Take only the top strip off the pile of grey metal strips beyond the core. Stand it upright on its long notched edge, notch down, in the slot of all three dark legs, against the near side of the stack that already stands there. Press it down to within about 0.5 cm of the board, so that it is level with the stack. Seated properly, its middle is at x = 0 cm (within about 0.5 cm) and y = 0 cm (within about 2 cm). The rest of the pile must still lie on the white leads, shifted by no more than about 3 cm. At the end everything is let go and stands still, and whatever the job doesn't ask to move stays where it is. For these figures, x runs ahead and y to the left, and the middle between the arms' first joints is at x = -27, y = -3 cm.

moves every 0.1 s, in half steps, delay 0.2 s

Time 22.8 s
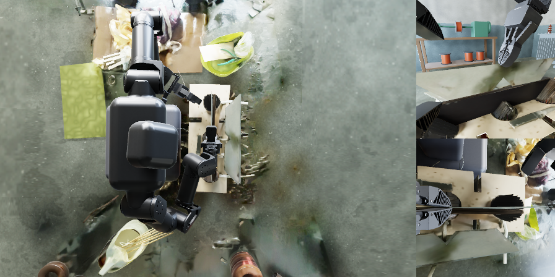C589 R515961255503592539600498499001e472895165 L503954295581531450474595516095e444864371

R502538499
R500532497
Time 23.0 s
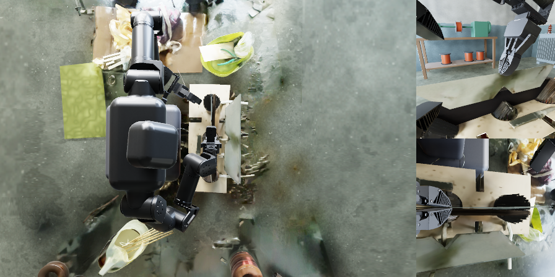C589 R515968255502592539600498499001e471896165 L503954295581531450474595516095e444864371

R503526500
R503524498
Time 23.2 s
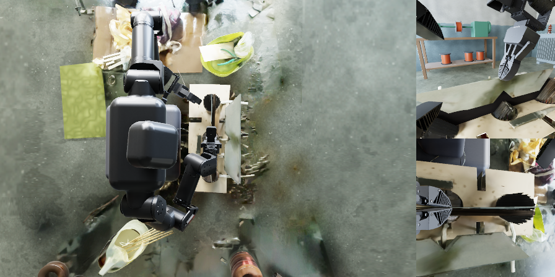C589 R515971255502592539600498499001e470897166 L503954295581531450474595516095e444864371

R502516499
R502514499
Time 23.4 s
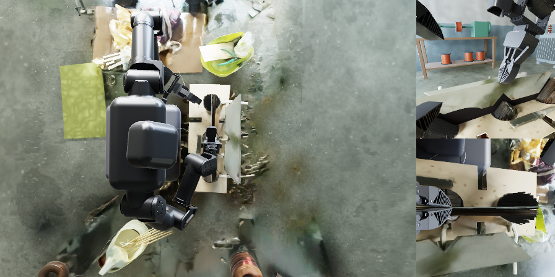C589 R515974255502592539600498499001e469897167 L503954295581531450474595516095e444864371

R503514500
R503514500
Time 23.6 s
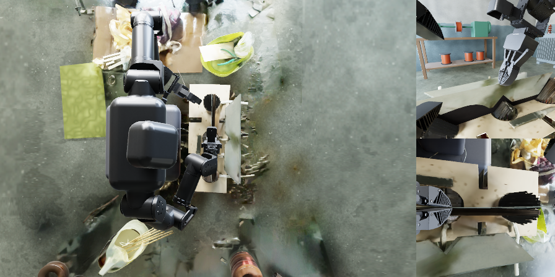C589 R516975255502592539600498498001e469897167 L503954295581531450474595516095e444864371

R503510500
R504508499
